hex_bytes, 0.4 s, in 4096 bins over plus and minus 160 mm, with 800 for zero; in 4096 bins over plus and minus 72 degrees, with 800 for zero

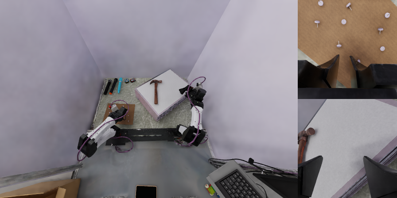R 357 725 520, -18 33 93, 85 52 -2, 87. L -287 920 329, -42 75 51, 78 1 63, 22. Camera 977, 2 86 51, 100 -3 0

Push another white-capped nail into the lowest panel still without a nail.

80080080080080080000073B75A8DB8417E7832C26
